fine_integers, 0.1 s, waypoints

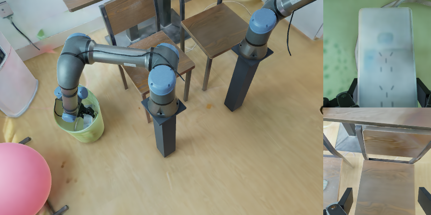R 370 -352 566, 45 1 -89, 3 -100 0, 88. L 459 613 -306, -25 -23 -94, 61 72 -34, 75. Camera -583 668 1289, 44 -27 -86, -57 -82 -4
37047,-35150,56563,-30493,-433,-7319,8758,45902,61343,-30636,-10216,-27678,4577,7477

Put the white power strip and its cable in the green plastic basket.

37048,-35150,56564,-30493,-433,-7319,8760,46202,61359,-32169,-9242,-27834,4305,3448
